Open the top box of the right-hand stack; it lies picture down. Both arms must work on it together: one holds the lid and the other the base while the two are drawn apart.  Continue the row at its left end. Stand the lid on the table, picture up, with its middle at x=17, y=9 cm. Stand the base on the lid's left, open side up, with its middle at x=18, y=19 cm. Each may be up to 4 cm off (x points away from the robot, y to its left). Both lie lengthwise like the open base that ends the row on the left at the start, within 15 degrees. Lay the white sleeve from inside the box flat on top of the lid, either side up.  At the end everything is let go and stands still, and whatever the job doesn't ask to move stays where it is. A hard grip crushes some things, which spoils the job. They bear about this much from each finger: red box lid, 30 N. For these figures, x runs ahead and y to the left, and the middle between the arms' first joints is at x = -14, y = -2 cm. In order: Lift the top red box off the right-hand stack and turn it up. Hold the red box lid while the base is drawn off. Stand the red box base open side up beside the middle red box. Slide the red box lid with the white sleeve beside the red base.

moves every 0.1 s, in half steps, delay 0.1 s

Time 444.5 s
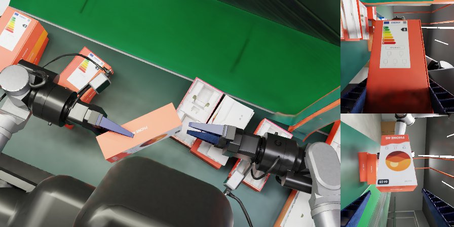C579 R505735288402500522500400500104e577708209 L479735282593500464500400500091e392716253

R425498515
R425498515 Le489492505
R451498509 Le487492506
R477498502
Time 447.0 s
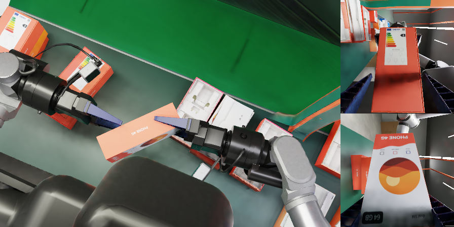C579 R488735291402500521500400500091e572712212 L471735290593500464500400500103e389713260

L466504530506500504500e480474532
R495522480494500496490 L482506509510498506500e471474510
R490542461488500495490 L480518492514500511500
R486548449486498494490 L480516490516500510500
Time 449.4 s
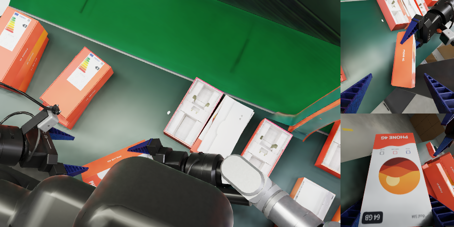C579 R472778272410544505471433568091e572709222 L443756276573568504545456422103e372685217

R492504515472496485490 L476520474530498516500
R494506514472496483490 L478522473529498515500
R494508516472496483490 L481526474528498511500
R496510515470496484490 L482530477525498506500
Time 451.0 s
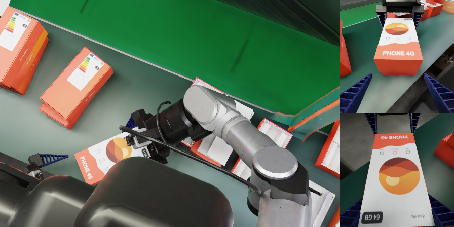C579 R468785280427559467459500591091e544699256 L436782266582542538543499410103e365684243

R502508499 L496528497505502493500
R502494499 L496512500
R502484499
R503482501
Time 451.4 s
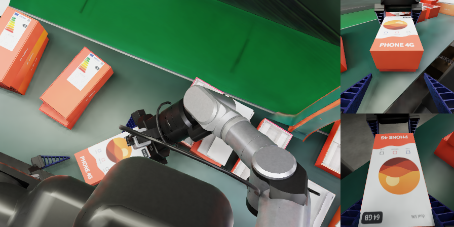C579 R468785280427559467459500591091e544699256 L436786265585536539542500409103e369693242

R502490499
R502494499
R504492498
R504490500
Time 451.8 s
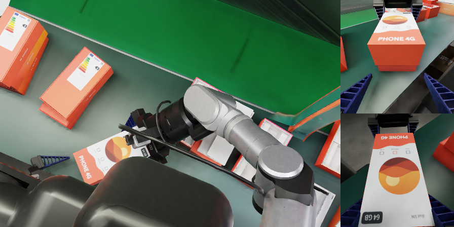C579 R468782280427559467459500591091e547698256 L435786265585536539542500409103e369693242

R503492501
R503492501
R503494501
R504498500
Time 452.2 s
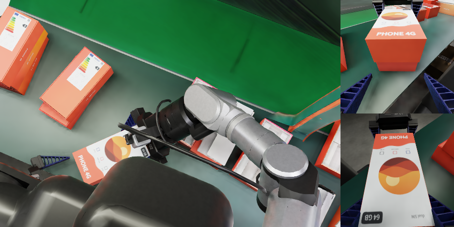C579 R468780280427559467459500591091e548697257 L435786265585536539542500409103e369693242

R502502499
R502504499
R502502499
hold
hold
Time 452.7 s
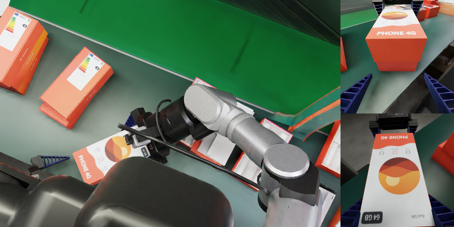C579 R468780280427560467459500591091e549696257 L436786265585536539541500409103e369693242

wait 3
L519506511
L536512520500502500500
L549514527
L552518528
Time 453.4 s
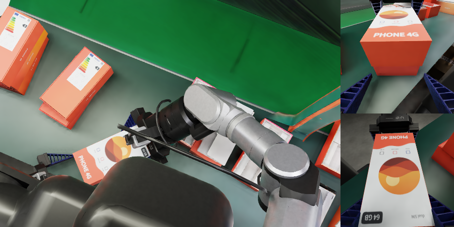C579 R468780280427560467458500591091e549696257 L440788267585537538540500409103e370695243

L536512520
L520506513
L505504506500500500474
L503502505500500500474
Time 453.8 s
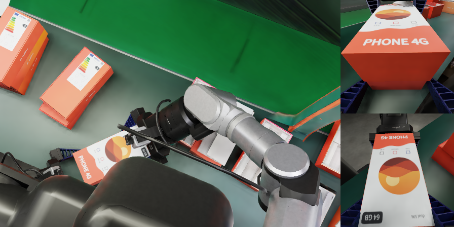C579 R468780280427560467458500591091e549696257 L447791270585536538540500408097e372698244

L499500503500498500485
L498500501500498500493
L498500501500500500493
L498500501500500500492
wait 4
R500492500
R500482500
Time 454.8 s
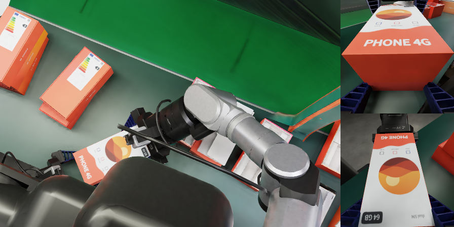C579 R468779280427560467458500591091e549696257 L447791271585536538540500409085e373698244

R500470500
R500462500
R501458502
R503456505503500501490 L499500498
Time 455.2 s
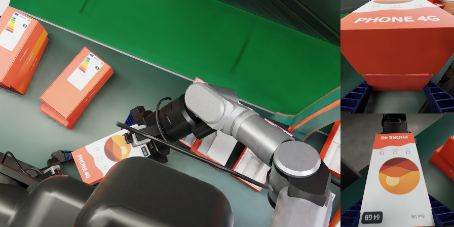C579 R468773280427560467459501591091e554692258 L447790271585536538540500409085e372698245

R527444533519502506490 L497490486489500496490
R550430560533502513490 L494480474479502494490
R561426570538502515490 L497470466476502492490
R558428569539500516490 L502464468474502488490
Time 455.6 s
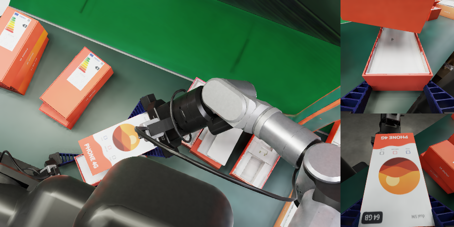C579 R476762288424561477460484590091e565686255 L445788268586537534540490409085e370695246

R548438557542502517490 L508456471471502487490
R536446542542504517490 L514450480471504487490
R524456522542502517490 L522442485469504486490
R516462514542502517490 L525436488468504485490
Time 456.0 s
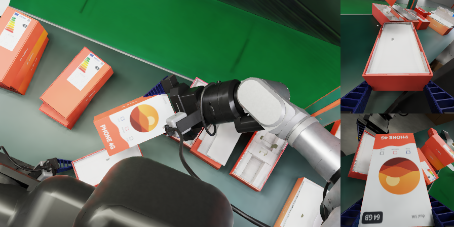C579 R486749299417555496465452580091e577684247 L446780262590537525537468413085e367688252

R511468508543502519490 L529434490465502484490
R511468508545504518490 L529434490465504484490
R512468507542504517490 L529434490466504485490
R510466506542504517490 L530432492466504485490
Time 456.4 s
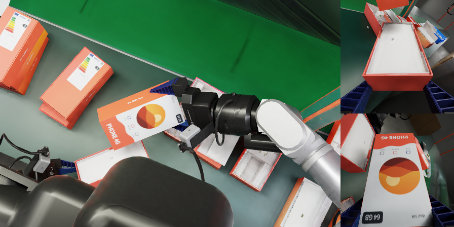C579 R489743302411543514473425560091e583690234 L450767261593532515532442425085e365680260

R510470506543504519490 L531434496465504484490
R510474502543504519490 L533436499465504484490
R508480498541504520490 L538436504464504482490
R506482495540504518490 L541436507463504483490
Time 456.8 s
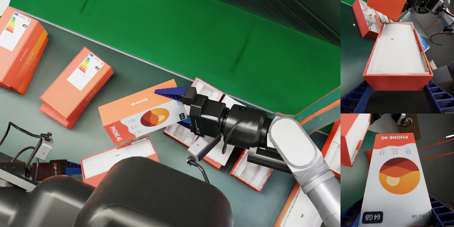C579 R490736302406524526484406531091e581700222 L456754260597525505524421443085e365674268

R505486493540506518490 L541440511463504483490
R503486492543506519490 L543440515463504483490
R505492491537504517490 L540444514467504483490
R505492493532504515490 L538448510470504484490
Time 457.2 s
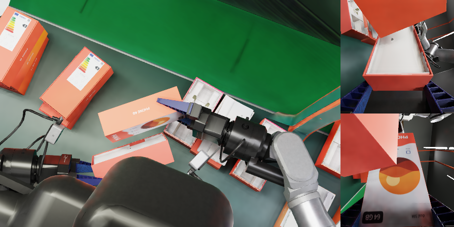C579 R490733300405503532497400500091e572711213 L464743263599514498513406468085e367672273

R505494497524504513490 L528462507477504489490
R504496498515504508490 L521470503485504492490
R504498500508502503490 L511482499493502495490
L505490497
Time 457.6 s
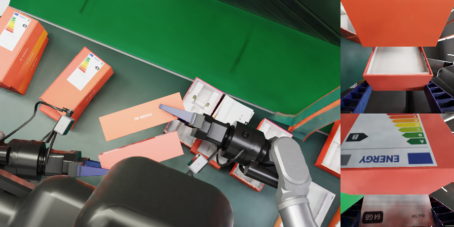C579 R490732299406491533504401484091e566716211 L469737265600508494507402483085e369672276

L503496496
L503496496
L503496496
L501496497
L502496499
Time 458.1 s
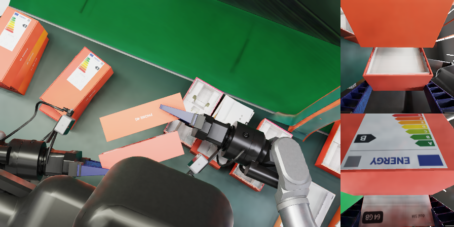C579 R491732299406491533504402483091e566716211 L469736265600507494506402483085e369672276

hold
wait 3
R497504495493500499490 L503496505495500498490
R495508489488500497490 L504492513489500496490
R493512486481500494490 L503492516482500495490
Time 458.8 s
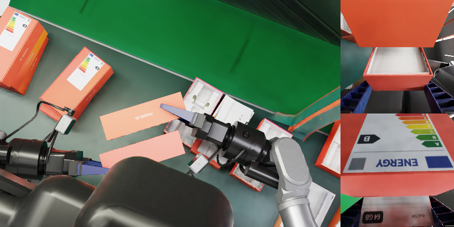C579 R491732299406492533504401486091e567716210 L470735265600505494504401487085e369673277

R493512486477500494490 L501492515477500494490
R494512487468498489490 L500490509469500491490
R496518491460498486490 L498488505461500488490
R496512493459498484490 L496486506458500487490
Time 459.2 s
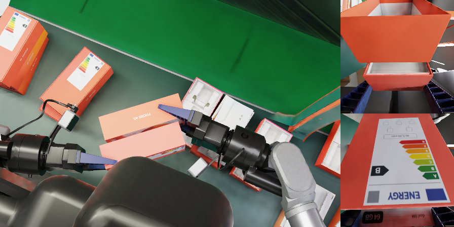C579 R490735297406505534498400508091e573711209 L470732268600497493497400508085e370676278

R497514490457498485490 L495486509456500488490
R497512490459498484490 L495488509456498488490
R497514490459496484490 L495488509458498487490
R498514487457496485490 L496490511456500488490
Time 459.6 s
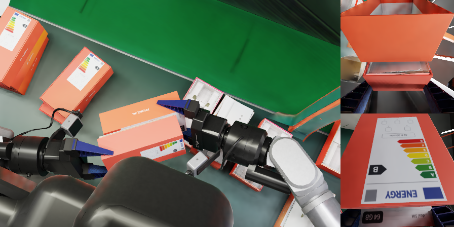C579 R491738296408523530489408537091e583701214 L470728269599486496489407536085e372680278

R501514488457498485490 L495490513456500488490
R502514486459498484490 L496490515456500488490
R503514488458498483490 L494492516455500486490
R504512485456498484490 L494494516457498485490e503526483
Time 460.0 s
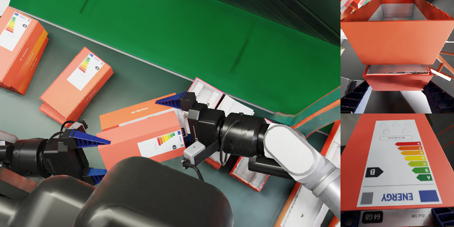C579 R491741294411542517480429567091e588686227 L469725271597475503479429568085e374686277

R506512486459498484490 L494496516458498487490e500522478
R507512488457498485490 L493494517456498488490
R505510488456498484490 L494496519456500488490
R508510494464500486490 L491496513464500491490
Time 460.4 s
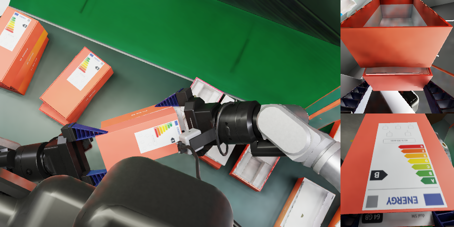C579 R491743290416554500473457586091e587677238 L468723274594467513473458586085e375690274

R511512495472500489490 L488494508471498492490
R516520501484500494490 L484486499485498496490e481492476
R518524509 L482482491e476480474
R514536493487506495490 L471482492516498506490
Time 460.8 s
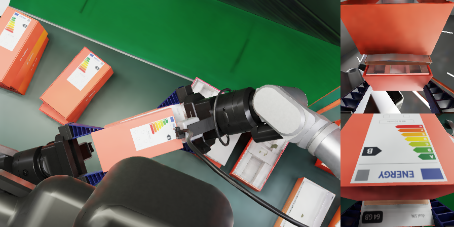C579 R493746290419558490470474592091e583675244 L466720275592465518471474592085e374690272

R509540478477508494490 L463484489529500510490
R507546465474508493490 L458486492538500515490
R507546465474510493490 L457488494543498515490
R510540466477510494490 L465498501543496515490e480458492
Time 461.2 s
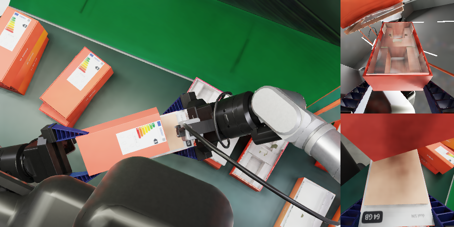C579 R495753286421560486474489596091e582677245 L458717273594469511474451583085e369682272

R515532471482510495490 L476508505542496517490e483464488
R520524477490510498490 L484522512543494519490
R523518480497510499490 L491528518543492519490
R523514480497510499490 L494532521541490520490
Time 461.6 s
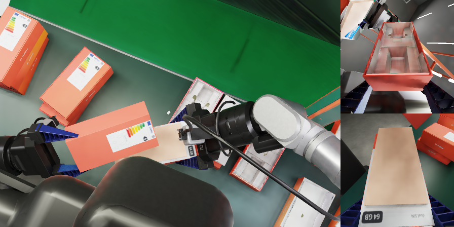C579 R498759281421560486481499598091e583679243 L454719274597477506479425562085e367675271

R523514480497508499490 L494532521541490520490
R523514480500508500490 L495532522541490520490
R524514481500510500490 L497532521541490520490
R523512480500510500490 L497532521541492520490
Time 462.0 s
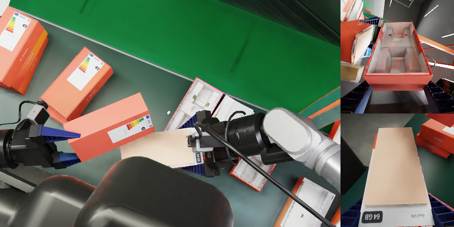C579 R503761278421560491488499599091e587679237 L453726278599489507487407534085e366672271

R522512481500508500490 L497532521541492520490
R518512482497506499490 L498532523539490521490e493488486
R516510488497506499490 L502532521537488522490e492486484
R514508488500506500490 L503532521536488524490
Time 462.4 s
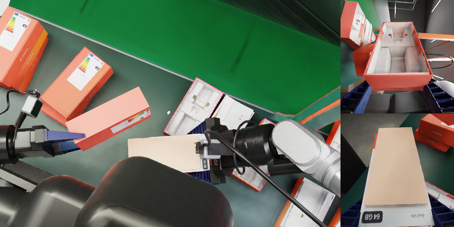C579 R507763275420560495493500600091e590678232 L453732282599500511499400507085e365670270

R512506488 L506532522533486526490
R507504492500504500490 L509532522533486526490
R505502496 L512532521531486527490
R503502496 L513532522530484530490
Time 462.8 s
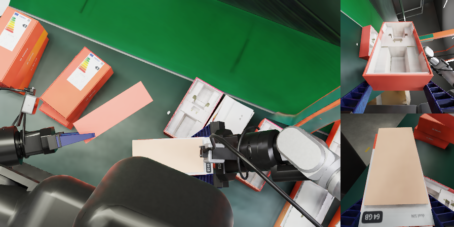C579 R509764274420560497496499600091e591678229 L455740287596516524521405478085e364667267

L514532520528482531490
L518532518527482529490
L518532518527484529490
L517532521527482529490
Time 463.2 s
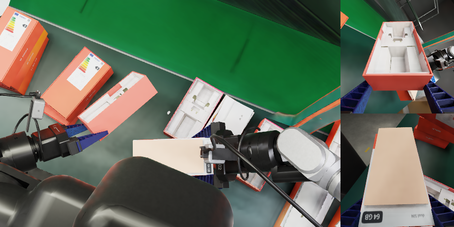C579 R510764273420560498497500600091e591678229 L458747292586529541545420461085e362669259

L515530522527482529490
L515530522527482529490
L514530524527480529490e553588322
L511532523527480529490e598592305
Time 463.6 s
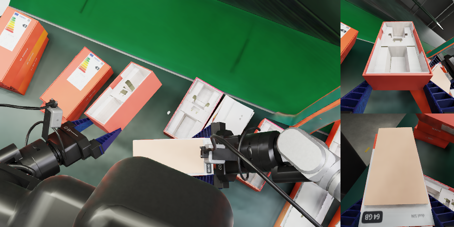C579 R510764273420560498497500600091e591678229 L463754296573536558566443452085e366682237

L508532525529480528490
L502544523526480530490
L501556520525480532490e623552420
L492576515521480534490
